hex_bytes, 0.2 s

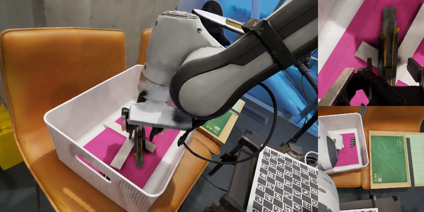R 52 389 341, 0 100 0, -99 0 -11, 60. Camera 440, 17 60 79, 96 -27 0

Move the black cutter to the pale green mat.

7ED8028618017FF809489
